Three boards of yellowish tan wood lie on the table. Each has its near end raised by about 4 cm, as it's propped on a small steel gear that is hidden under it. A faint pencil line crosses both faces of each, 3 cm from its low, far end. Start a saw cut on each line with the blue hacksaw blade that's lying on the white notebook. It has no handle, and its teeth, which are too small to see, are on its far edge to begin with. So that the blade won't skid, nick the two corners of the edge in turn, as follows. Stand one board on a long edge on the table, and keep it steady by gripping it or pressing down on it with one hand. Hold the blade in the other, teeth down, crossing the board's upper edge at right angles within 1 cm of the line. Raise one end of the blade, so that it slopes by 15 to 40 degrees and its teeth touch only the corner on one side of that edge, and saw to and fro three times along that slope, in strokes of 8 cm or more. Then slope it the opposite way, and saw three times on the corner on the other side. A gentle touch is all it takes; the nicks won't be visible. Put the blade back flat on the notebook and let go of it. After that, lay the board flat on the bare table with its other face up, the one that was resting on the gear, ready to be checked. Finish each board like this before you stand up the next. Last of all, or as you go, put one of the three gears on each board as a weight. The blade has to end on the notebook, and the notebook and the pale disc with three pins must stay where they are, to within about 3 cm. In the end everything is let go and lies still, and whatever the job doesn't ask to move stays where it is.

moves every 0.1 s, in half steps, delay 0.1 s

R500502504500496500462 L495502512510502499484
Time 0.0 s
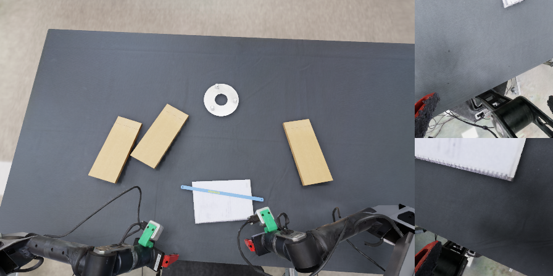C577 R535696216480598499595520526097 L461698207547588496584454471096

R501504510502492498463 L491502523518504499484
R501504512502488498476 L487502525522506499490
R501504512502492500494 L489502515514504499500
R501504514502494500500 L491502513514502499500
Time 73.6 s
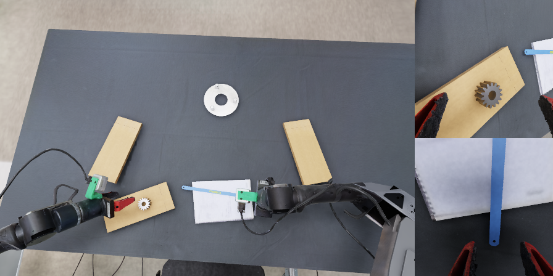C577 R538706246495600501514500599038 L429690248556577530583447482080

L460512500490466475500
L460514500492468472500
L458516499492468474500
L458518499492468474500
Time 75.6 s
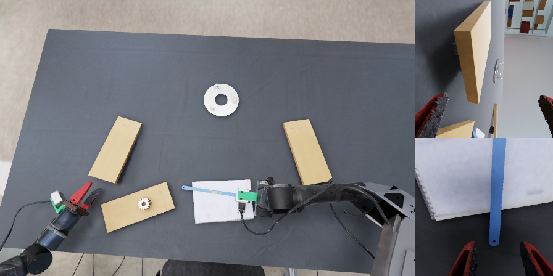C577 R538706246495600501514500599038 L401696257546525585510403523080

L500514494
L502510494
L502506496
L502506496
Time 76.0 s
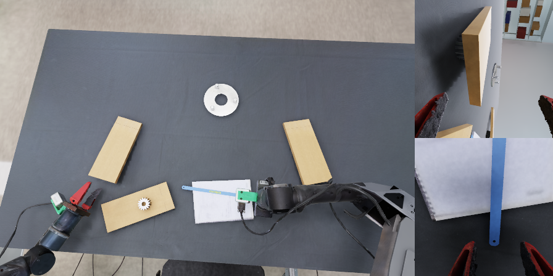C577 R538706246495600501514500599038 L401698257545524586509403523080

L500506496
L500504496
hold
hold
hold
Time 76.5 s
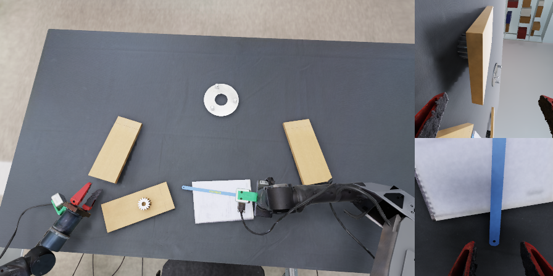C577 R538706246495600501514500599038 L401698256545525586508403524080

hold
R500508500500500500506 L505504512
R500518500500500500506 L507508524
R500522498 L510508531
R502526496 L512504533
R500518498498502502500 L510502525
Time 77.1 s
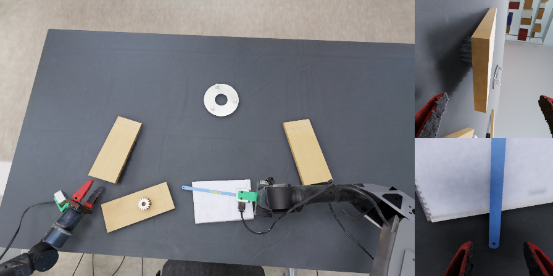C577 R538709246496600501514500599044 L402700260544526586507403525080

R500520496 L512502527
R502522498 L512502529
R504526496 L514502533
R502520496 L512500525
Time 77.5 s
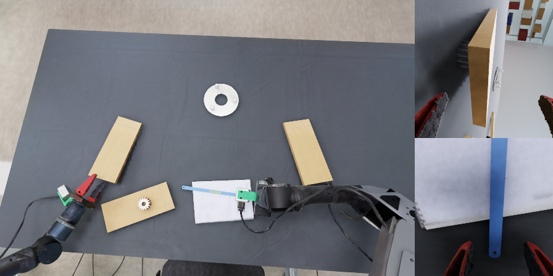C577 R538712246495600501515500599044 L403702264544526586507403525080

R502520496 L512498525
R502522498 L510498529
R502520496 L510498527
R502516496500502500500 L509496521
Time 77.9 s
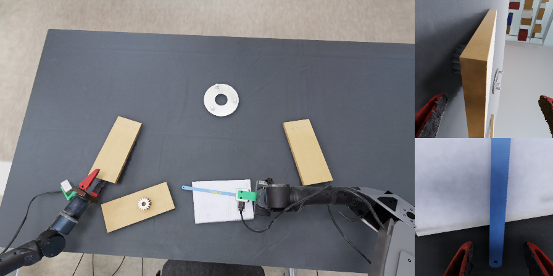C577 R539716246495600501515500599044 L405702268544525586507403525080

R502510496500502500460 L507498514500502502460
R502506496500500500460 L502498508500500502460
R500504498500500500469 L500496506500500502460
R500504498500500500488 L500496504500502500460
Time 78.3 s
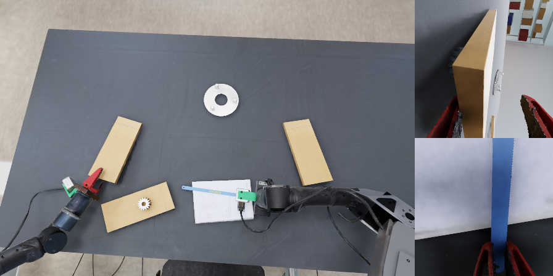C577 R539716246495600501515500599012 L405702270544526586508404526042

R500504498498500500489 L500494504502502500465
R500504498498500500489 L500492506504502502482
L500498502500500500485
L500498502500500500485
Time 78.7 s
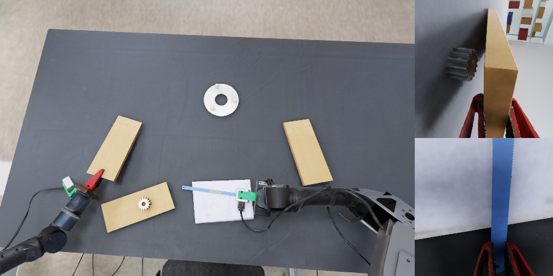C577 R539716246495600501515500599012 L406702270544525586508403524016

L500500500500500500485
R500484496498502504490 L504480496500502502490
R498464494496504506490 L510462493502506504490
R497452490495506510490 L517452485506512508490
R496448492495506514490 L521450483513516511490
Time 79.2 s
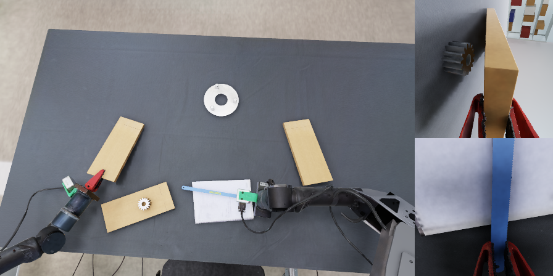C577 R539714244492600498517503598012 L408700269547527584510404526016

R499458490495506514490 L521456487517516511490
R502468492495508512490 L519466487517514511490
R499474490495508512490 L519474487515514511490
R498476492495506510490 L519476487513514509490
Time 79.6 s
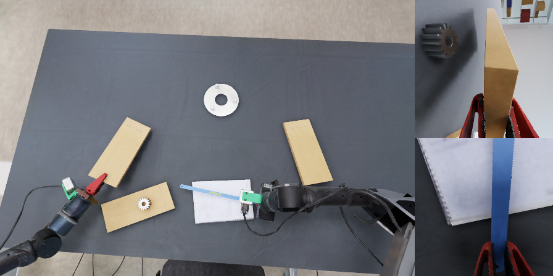C577 R538707241481598493522511597012 L413694265554525580521404516016

R497476490495506510490 L521478487512514507490
R495476488495506512490 L521476487515514509490
R497476486493506514490 L523478485515514509490
R499478488493508514490 L523478485515514509490
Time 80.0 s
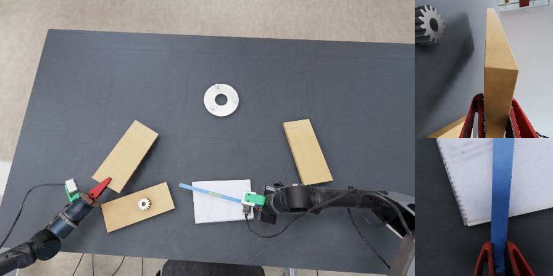C577 R537704238474596489525517595012 L416693262560525576528404509016

R499478488493508514490 L523480485516514507490
R497478486493508514490 L525480484516516507490
R497476486493506514490 L525482482516514507490
R497478486493506514490 L525482482514514507490
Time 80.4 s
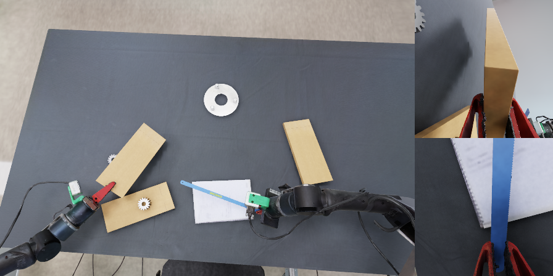C577 R536701235462591484528527592012 L421691258567523571535407497016

R497478488493508514490 L527482480514514507490
R497478486493508514490 L527484480514516507490
R497480482493506514490 L527484480516516507490
R497482482493506514490 L525484482514514507490
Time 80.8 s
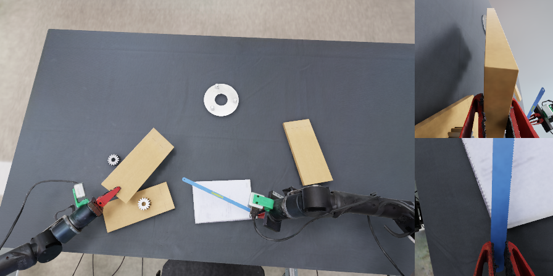C577 R535698233454587482530534589012 L425690255572522566540409487016

R497482482493506514490 L527484482514514505490
R497482480491506515490 L529482482516514505490
R495482480491508515490 L529482482518514505490
R495484482491508513490 L529484482516514503490
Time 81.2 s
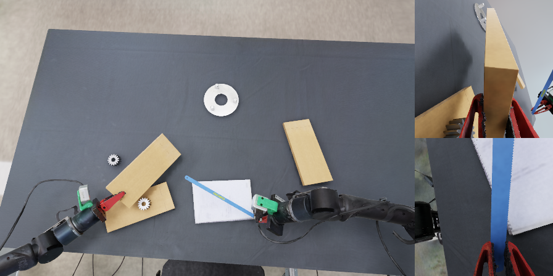C577 R533695230444581480530542586012 L429690251576522561544414476016

R497484482491506515490 L531486482514514503490
R495482480491506515490 L533488480514516505490
R497484482491508515490 L535486478516516503490
R497484482493506514490 L531484482516514503490
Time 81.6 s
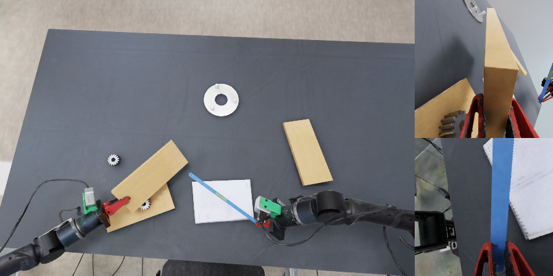C577 R532692226434572478530551580012 L433690247581522554547420463016

R497484480493508514490 L533484482516514501490
R497484480491508515490 L533486480518516503490
R495484478491506515490 L535488480518516503490
R495486482491506515490 L533488480516516501490
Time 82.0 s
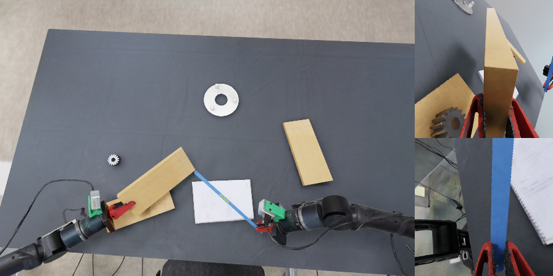C577 R531690223427565478528558576012 L437690244584522549547425453016

R495486482491506515490 L535488480516516501490
R497486482491508515490 L535488480516516501490
R497486482491508515490 L535488478516516501490
R497488482491508513490 L535488480516514499490
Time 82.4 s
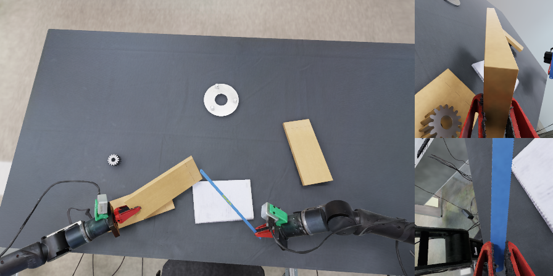C577 R530687220420556477525565572012 L442690240588522543545433442016

R497488482491508513490 L535488480516514499490
R495488482491508515490 L537490478518516499490
R497488484491508515490 L537492476518516499490
R497488484491506515490 L536494474516514499490
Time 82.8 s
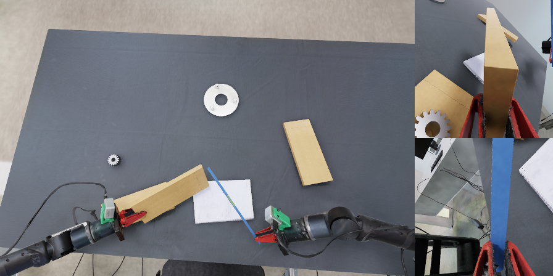C577 R529685217414546479522572566012 L446691237590521537542441431016

R497490484491506513490 L534496474516514499490
R497492486491508511490 L536494472516516499490
R497490486491508513490 L536494474516516499490
R497490486493508512490 L536494474514514499490
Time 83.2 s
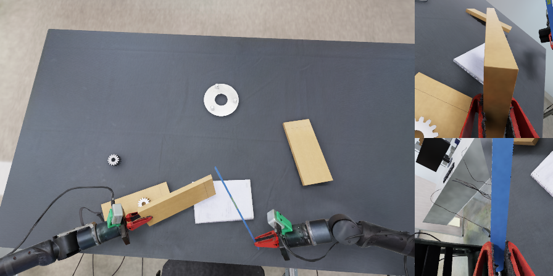C577 R528683214409537480518577561012 L451692234592522531538451422016

R498494492494504506490 L529490480510510495490
R498494492494504506490 L529492478510510495490
R497492490495504510490 L531494476514512497490
R497494486493506510490 L534496472514514497490
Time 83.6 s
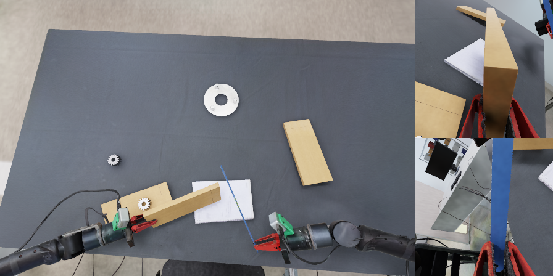C577 R528682212406530482515580558012 L454694231594522527534458416016

R497494488491508509490 L536496472514516497490
R498494492494504506490 L531492476512512495490
R497494490494504508490 L529494478512510495490
R497494490495504510490 L530496474512512495490
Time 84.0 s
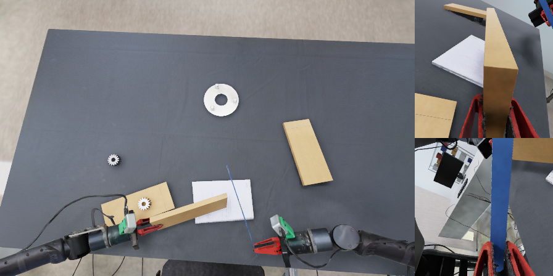C577 R527681210404524485512584553012 L458695228595522522529467410016

R497494488493506508490 L534498472514514497490
R497494490493506508490 L534498472514514497490
R497494490494504508490 L529498476510510495490
R497494490494504508490 L530496474510510493490
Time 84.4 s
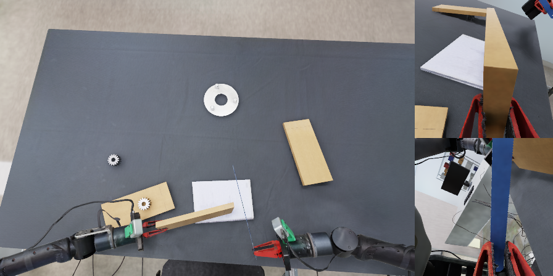C577 R527681208402516488508587549012 L463697225596522517522477405016

R497494490495504510490 L530500472514512495490
R495494488493504510490 L532502472514512497490
R495494486493504510490 L534502472514512497490
R495494488494502508490 L529498476510510495490
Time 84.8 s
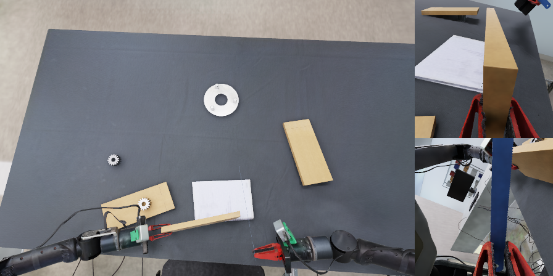C577 R527681207401510491505589546012 L467699222597522514517487402016

R497498490493504508490 L528498474510510493490
R496502492495504510490 L527502476512510495490
R495504490495504510490 L528504474510510495490
R494502492494504508490 L529502476510508495490
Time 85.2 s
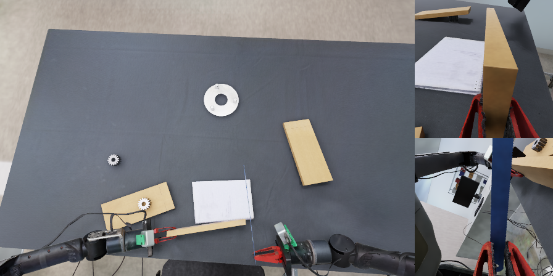C577 R527681205400506494502590543012 L470701220597522511513493401016

R494506494494504508490 L525502478508508496490
R496510494496502508490 L521502479504506494490
R496512494496502506490 L517502483504506494490
R494510496496502506490 L515502481502506494490
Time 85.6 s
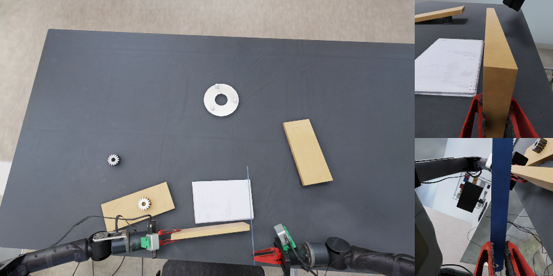C577 R526684204400501496500592540012 L472704218597521510510499400016

R496506498 L513502483502504496490
R496506498 L511502485
R496504498 L509504487
R496504500 L507504490
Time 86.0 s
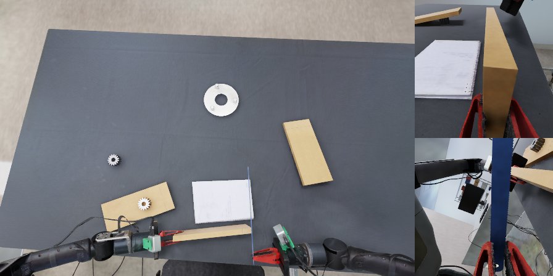C577 R526687204400500497499592539012 L474704217598520508508501400016

R496502500 L505502490
R496502500 L505502490
R496502498 L504502492
R496502500500500504490 L503504490
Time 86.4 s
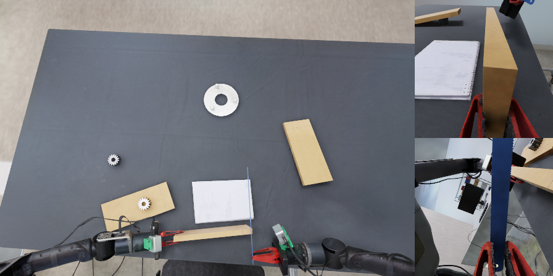C577 R526688204400500497499592539012 L474705217598520508508501400016

R496502500 L503504490
R496502500 L503506490
R496500500 L504506492
R496500500 L504506492
